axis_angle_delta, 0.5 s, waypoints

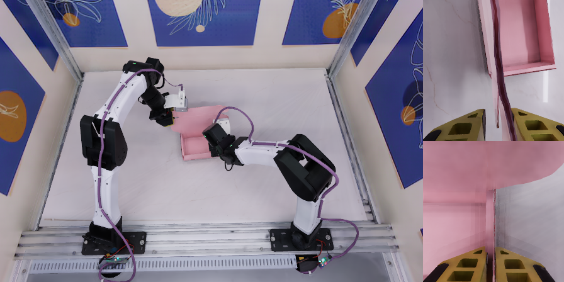R 357 -51 38, 65 8 -76, 12 -99 0, 6. L 396 127 133, -9 -38 -92, -100 -1 10, 21. Camera -179 -11 955, 51 -1 -86, -2 -100 0

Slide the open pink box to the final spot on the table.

right position: -0.3 -0.3 -0.3; rotation: -0.84 0.55 0.01 0.7; gripper: 0.1
left position: -0.2 2.5 1.7; rotation: 0.78 -0.62 -0.09 1.0; gripper: 2.2
